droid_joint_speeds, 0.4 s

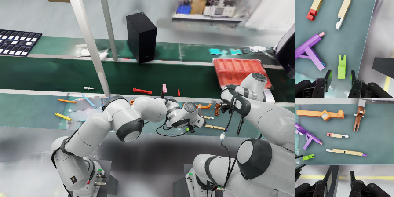R joints -7 -21 -16 -150 -8 128 -17, 370 -508 262, 0 0 -100, 0 -100 0, 39. L joints -52 47 -11 -93 9 154 10, 336 -318 56, 6 -25 -97, -98 -21 0, 40. Camera -132 6 1185, 53 0 -85, 4 -100 2

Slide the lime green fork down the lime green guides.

[0.00, 0.00, 0.00, 0.00, 0.00, 0.01, 0.00, 0.56, -0.01, 0.11, 0.01, 0.09, 0.01, 0.02, -0.01, 0.55]
